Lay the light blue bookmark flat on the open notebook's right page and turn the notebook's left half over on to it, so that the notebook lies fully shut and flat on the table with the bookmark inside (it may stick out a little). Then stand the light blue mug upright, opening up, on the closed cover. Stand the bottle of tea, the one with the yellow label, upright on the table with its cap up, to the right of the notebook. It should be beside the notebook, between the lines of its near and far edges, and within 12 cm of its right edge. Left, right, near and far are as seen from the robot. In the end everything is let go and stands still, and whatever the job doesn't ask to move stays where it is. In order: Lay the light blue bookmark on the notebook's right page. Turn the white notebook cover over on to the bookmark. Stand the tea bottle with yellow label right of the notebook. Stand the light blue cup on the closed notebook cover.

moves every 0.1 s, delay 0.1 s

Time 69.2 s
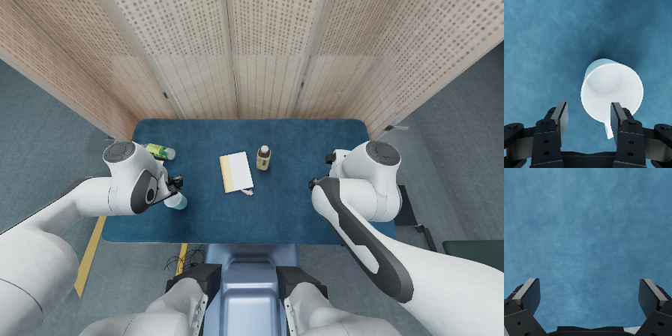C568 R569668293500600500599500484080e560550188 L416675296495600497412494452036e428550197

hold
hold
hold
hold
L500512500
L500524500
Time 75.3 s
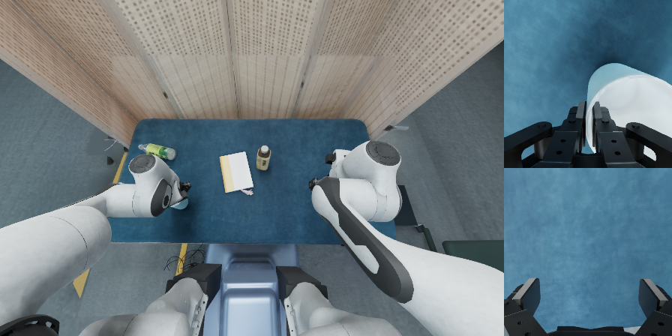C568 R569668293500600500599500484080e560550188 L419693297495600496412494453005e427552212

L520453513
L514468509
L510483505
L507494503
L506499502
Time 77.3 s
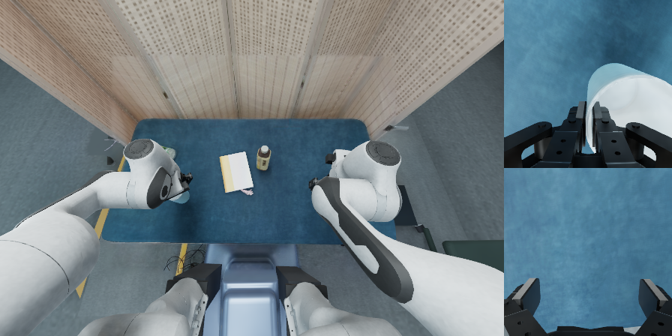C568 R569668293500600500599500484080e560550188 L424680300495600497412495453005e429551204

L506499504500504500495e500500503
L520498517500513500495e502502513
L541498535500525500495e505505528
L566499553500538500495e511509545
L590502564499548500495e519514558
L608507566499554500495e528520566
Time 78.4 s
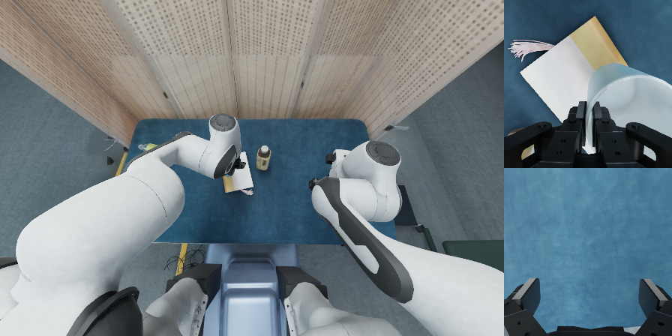C568 R569668293500600500599500484080e560550188 L479680325496600503410495543005e442559227

L507503514500508501495
L495499510500503501495
L493497507
L495497504
L498498503
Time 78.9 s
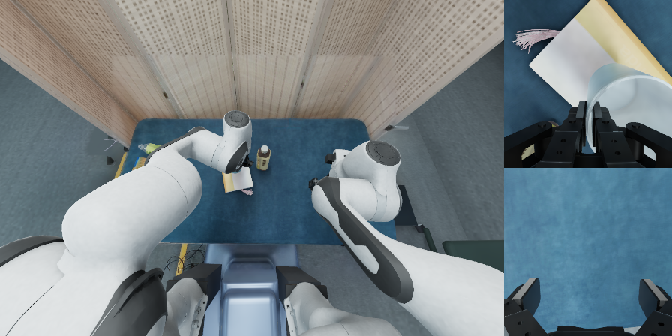C568 R569668293500600500599500484080e560550188 L485682329495600502415495553005e446562232

L498499502
L498499501
hold
hold
hold
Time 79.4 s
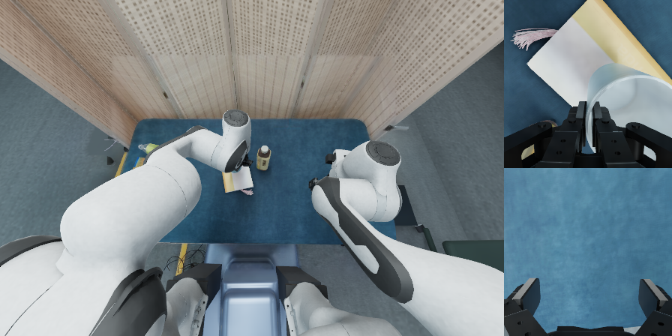C568 R569668293500600500599500484080e560550188 L484682330495600503415495553005e446562232

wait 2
L500509499
L499519499
L498528499
L497534500
L498531500
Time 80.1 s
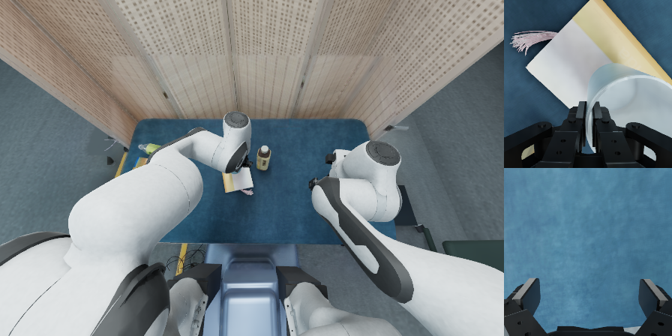C568 R569668293500600500599500484080e560550188 L484685329495600501415495553005e447563234

L498526500
L499519500
L499514501
L499509501
L499506500
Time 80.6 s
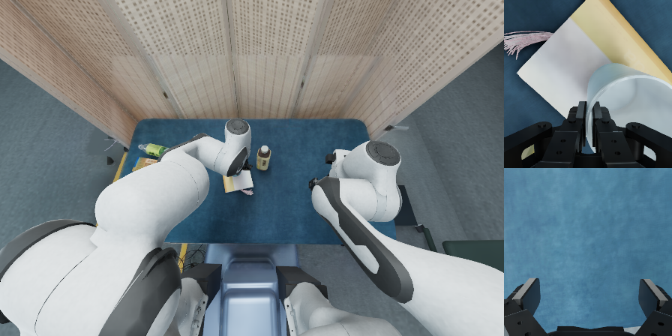C568 R569668293500600500599500484080e560550188 L483694329495600500415495553005e448566238

L499504500
L499503500
L499503500502500499531
L499503500502500499531
L499503499502500500529
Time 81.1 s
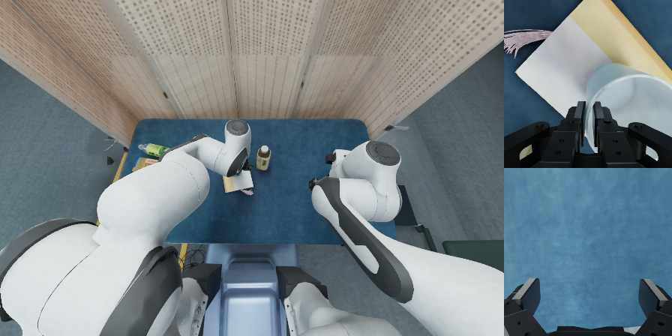C568 R569668293500600500599500484080e560550188 L483694329495600501415495553012e448566238

L499502498501500500520
L499501498501500500511
hold
hold
L500498500
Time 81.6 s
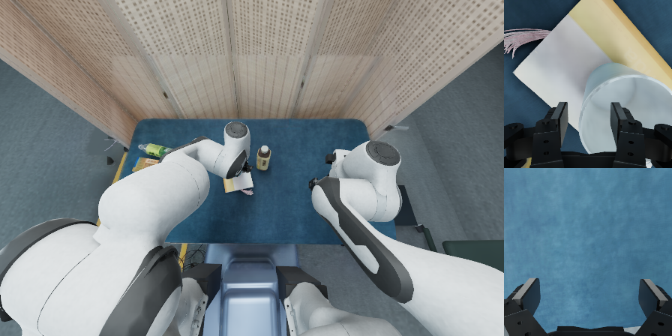C568 R569668293500600500599500484080e560550188 L483695329495600503415495553036e448566238

L500497500
L500497500
L500498499
L500498499
hold
L500489499
L500480499
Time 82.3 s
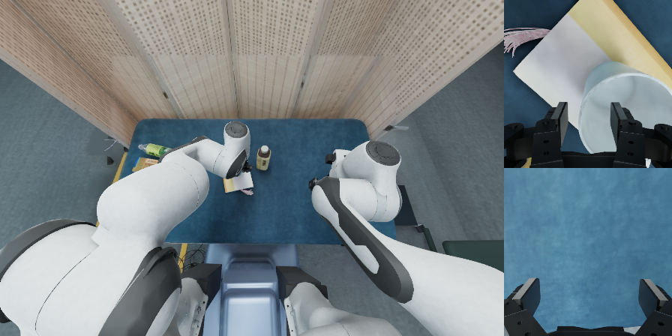C568 R569668293500600500599500484080e560550188 L483695329496600503415495553036e448565237

L499463497
L498449495
L495440487499500501540
L493437479499500501540
L490439472499500500540
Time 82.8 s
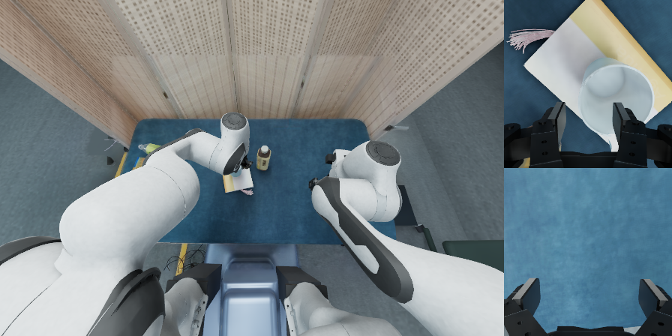C568 R569668293500600500599500484080e560550188 L483681329496600504415494553044e445561230

L488444466498500500537
L488455467498500500528
L490464470498500500519
L494479478498501500510
L497491486
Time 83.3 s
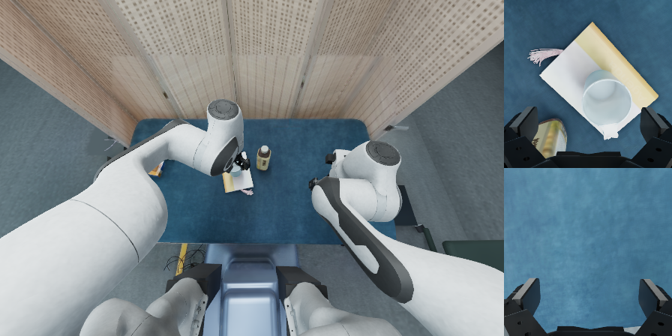C568 R569668293500600500599500484080e560550188 L479661320496600504415494552084e438554216

L499500491
L500503495
L501504496
L502502498
L502501498
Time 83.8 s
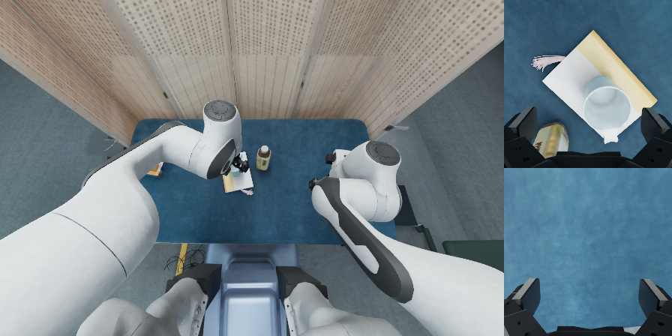C568 R569668293500600500599500484080e560550188 L478659318495600504415494552085e437553213

L502501500
hold
L502500501
L502500502
L502500502
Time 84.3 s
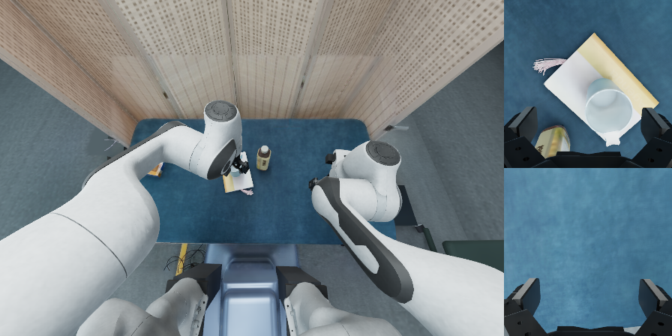C568 R569668293500600500599500484080e560550188 L478660317495600503415494553085e437553213

L502500502
L501500502
L501500502
hold
hold
hold
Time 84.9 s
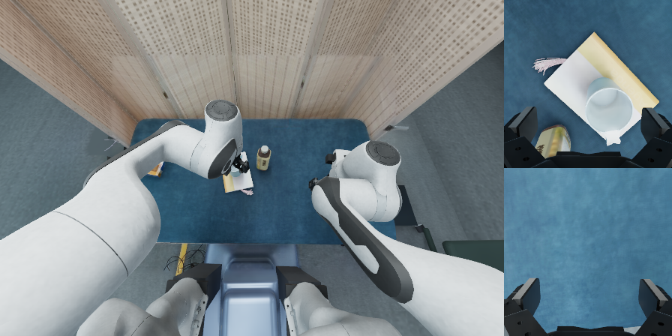C568 R569668293500600500599500484080e560550188 L478660318495600503416494553085e437553213

hold
hold
hold
hold
hold
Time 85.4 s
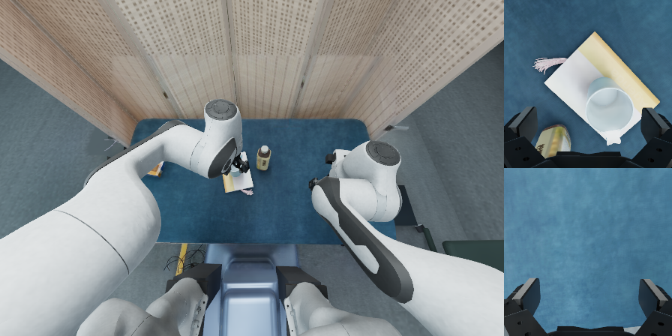C568 R569668293500600500599500484080e560550188 L478660318495600502416495553085e437553214

hold
hold
hold
hold
hold
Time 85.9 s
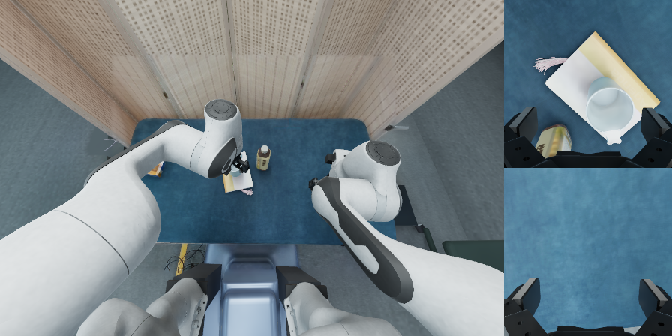C568 R569668293500600500599500484080e560550188 L479660318496600502416495553085e437553214

hold
hold
hold
hold
hold
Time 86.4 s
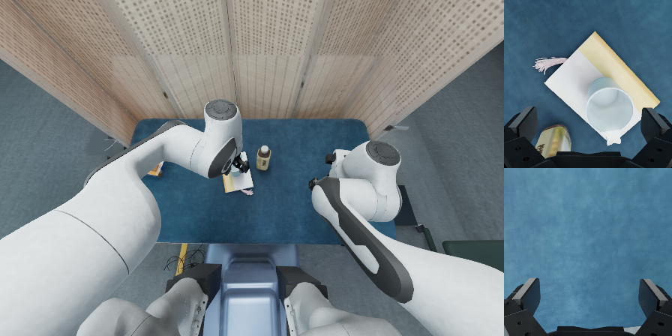C568 R569668293500600500599500484080e560550188 L479660318496600502416495553085e437553214

done
